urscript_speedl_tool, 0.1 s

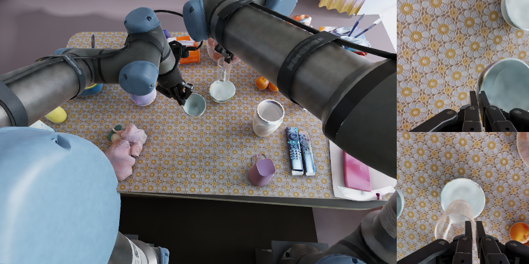R 82 559 534, -2 100 -2, 68 3 73, 7. L -77 640 423, 21 98 -6, 94 -21 -26, 5. Camera 753, -3 90 43, 100 3 0

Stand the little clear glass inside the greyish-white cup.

speedl(in_tool([-0.135, -0.007, -0.108, -0.08, 0.02, 0.00]), a=5) # right
rq_move(255) # right
speedl(in_tool([0.097, 0.078, 0.005, 0.06, 0.00, 0.00]), a=5) # left
rq_move(255) # left
